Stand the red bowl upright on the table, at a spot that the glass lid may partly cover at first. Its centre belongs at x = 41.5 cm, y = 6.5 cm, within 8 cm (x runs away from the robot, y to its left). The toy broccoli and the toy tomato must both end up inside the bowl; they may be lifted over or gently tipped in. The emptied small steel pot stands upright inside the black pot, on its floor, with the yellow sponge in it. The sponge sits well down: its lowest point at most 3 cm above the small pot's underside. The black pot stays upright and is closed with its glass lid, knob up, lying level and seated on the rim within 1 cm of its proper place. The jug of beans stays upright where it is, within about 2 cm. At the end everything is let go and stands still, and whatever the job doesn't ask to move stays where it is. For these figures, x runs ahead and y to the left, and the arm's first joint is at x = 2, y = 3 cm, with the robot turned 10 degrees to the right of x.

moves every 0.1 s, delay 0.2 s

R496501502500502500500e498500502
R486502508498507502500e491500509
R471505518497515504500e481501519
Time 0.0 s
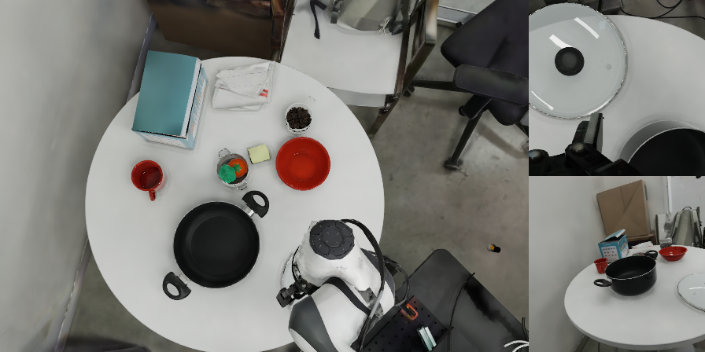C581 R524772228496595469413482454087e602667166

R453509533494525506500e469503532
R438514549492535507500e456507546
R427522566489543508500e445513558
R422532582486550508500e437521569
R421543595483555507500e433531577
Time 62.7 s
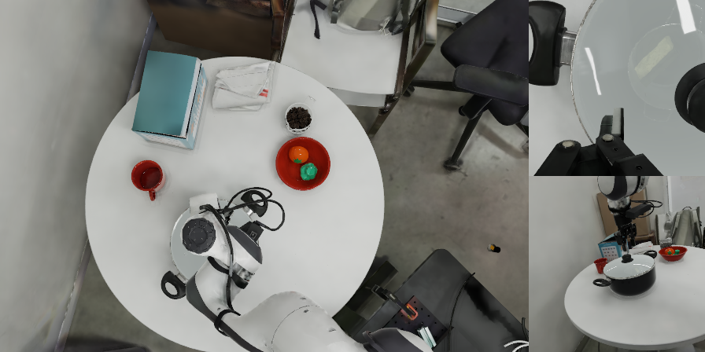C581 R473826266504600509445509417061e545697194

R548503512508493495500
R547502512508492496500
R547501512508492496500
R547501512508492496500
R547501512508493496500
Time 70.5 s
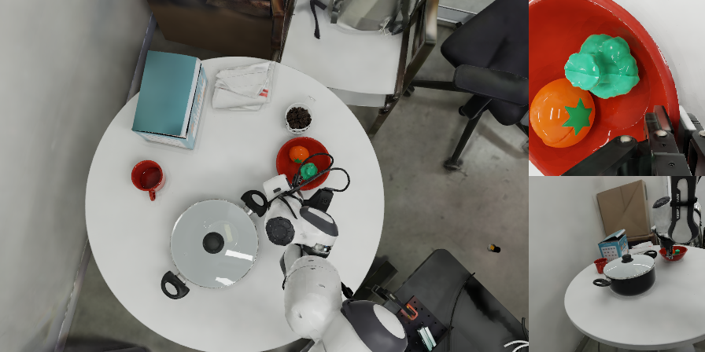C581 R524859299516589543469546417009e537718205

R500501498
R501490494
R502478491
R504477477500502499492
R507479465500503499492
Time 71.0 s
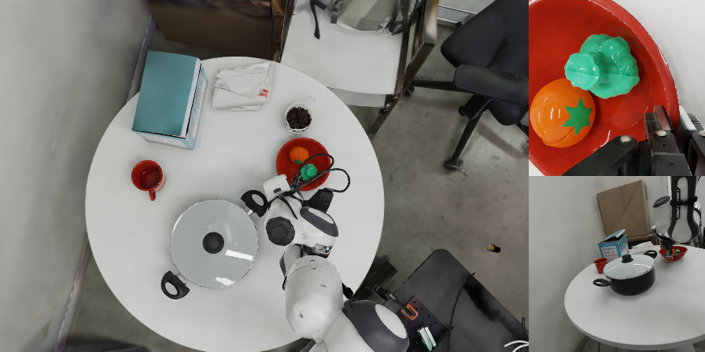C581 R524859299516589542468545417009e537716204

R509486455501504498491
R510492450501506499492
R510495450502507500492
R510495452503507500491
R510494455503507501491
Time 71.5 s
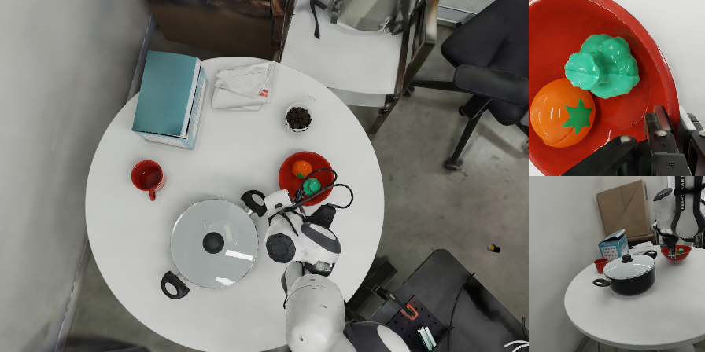C581 R526854285518590540467544416009e537709196

R508493457504507502492
R506493459504507502492
R504493459504507503491
R501493460504507503492
R498493460504507503492
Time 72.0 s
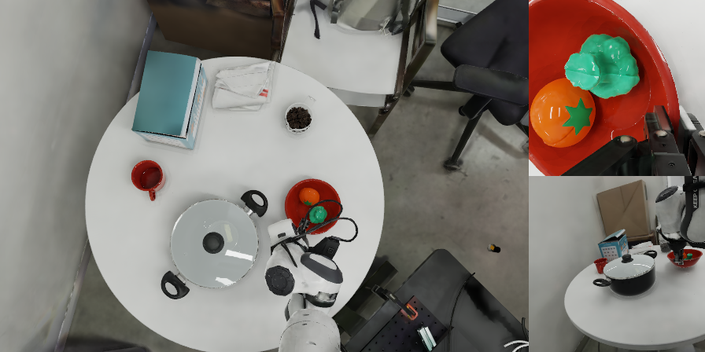C581 R529854266523590538462544418009e534706182

R495492461504506503492
R493492461504507502492
R491492462504507502492
R489492462504508501492
R487492463504508501492
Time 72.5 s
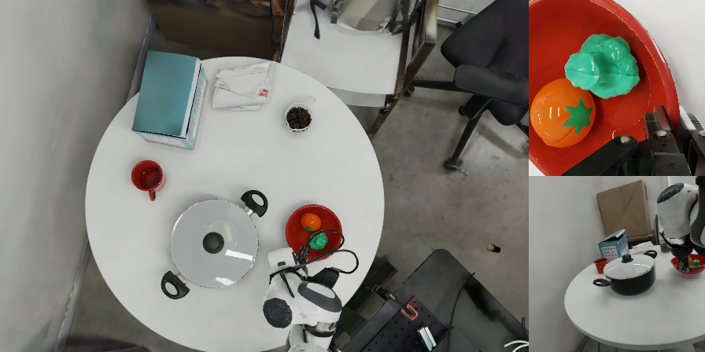C581 R528855247524590537457543421009e533703169

R484492464504508501492
R482492465504508501492
R480493466504508501492
R477494466503508502492
R474494467503508502492
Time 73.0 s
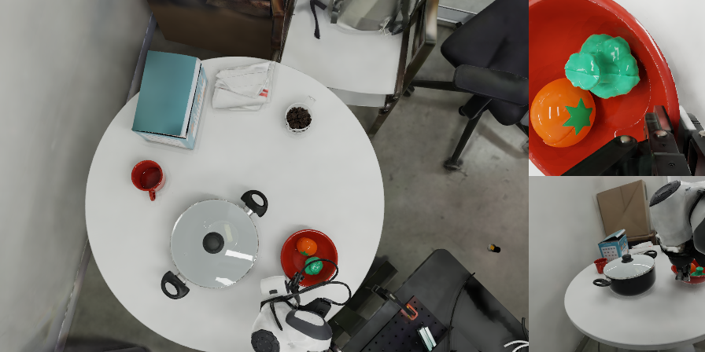C581 R523854230526590536453544424009e535701157

R472495467503508502492
R469496467503508502492
R468497468504508501492
R469498471504508501492
R474498480504507501492
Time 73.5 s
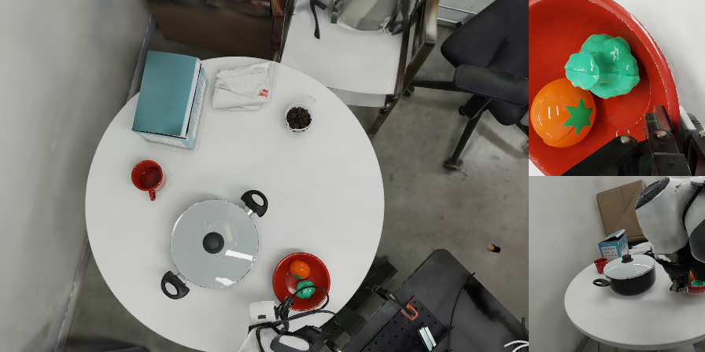C581 R516853215528590534448544426009e539698148

R477502485504506502492
R480504490504506502492
R482506492504506501492
R484507495504505501492
R485509500505505501492
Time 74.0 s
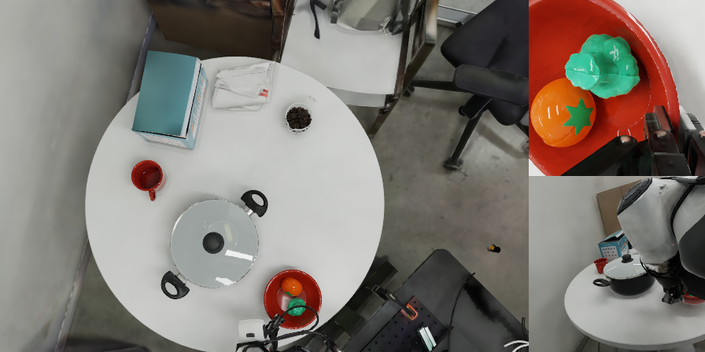C581 R510853204529590532445543428009e540698143

R488511504505504501492
R489513507506504501492
R490515508506503501492
R489515509505503501492
R489514509505503501492
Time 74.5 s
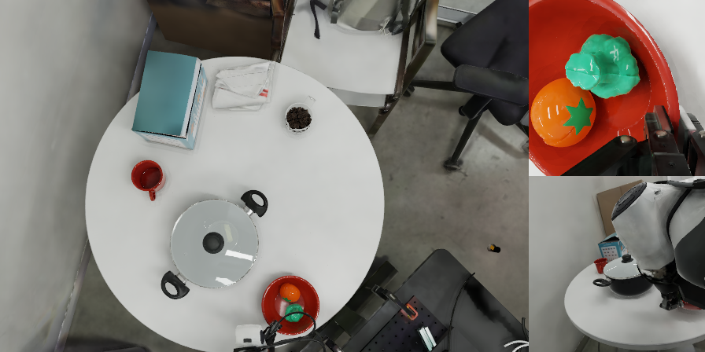C581 R509855201530590531444543429009e539700142

R488512510505503502492
R488509511505503502492
R488507511505503502492
R489506511505503502492
R489506510505503502492
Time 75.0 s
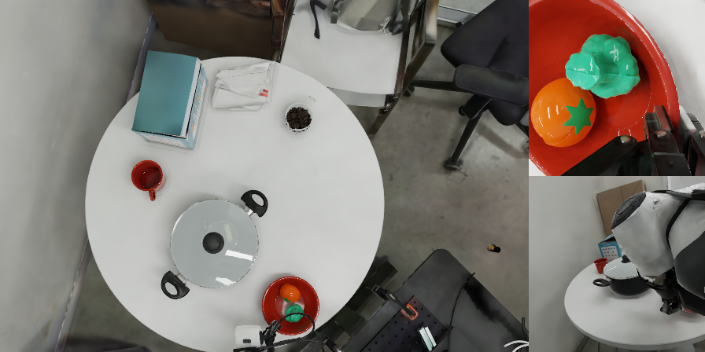C581 R509857200531590532445544429009e538702142

R489506510505503502492
R491506510504502502492
R494504508503501501492
R497502506
R498499504
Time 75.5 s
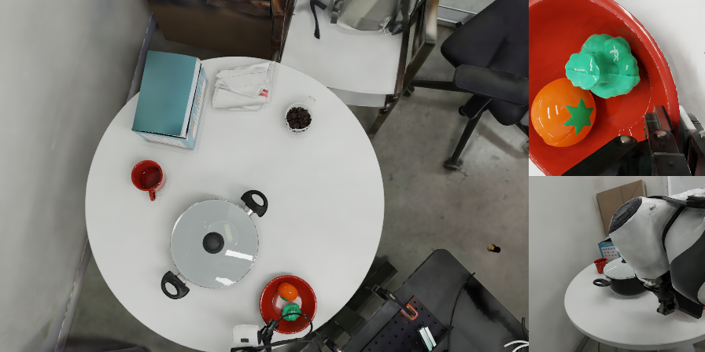C581 R506859202530589533442545432009e537704141

R499498502
hold
hold
hold
hold
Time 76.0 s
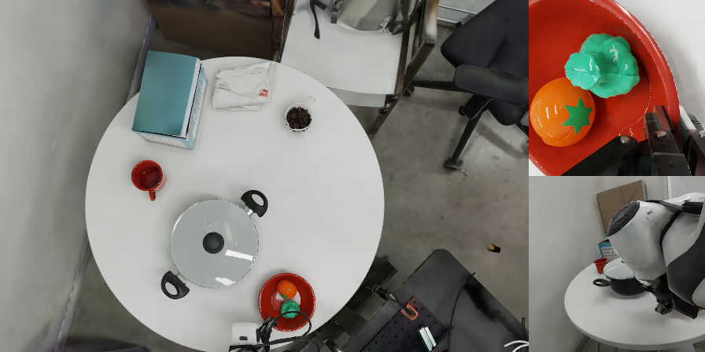C581 R506859203530589534442546433009e536705141

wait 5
R501499499500500500532
R502499499500500500532
R502499499500500500531
R502499499500500500522
R498489495500500500513
R494479491
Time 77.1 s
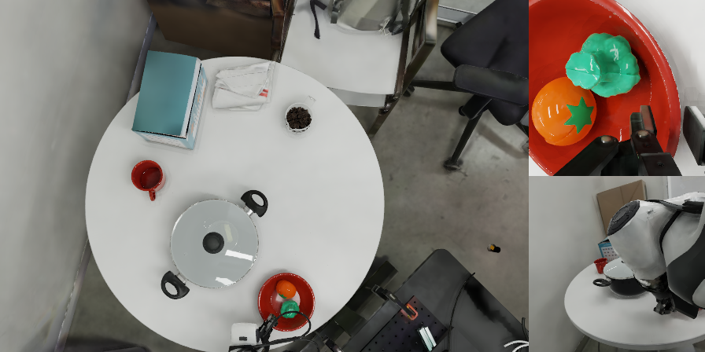C581 R505859203530589535442546433031e536705140

R492468487
R492461483
R494456482498502498500
R495455482498502498500
R497455483498503498500
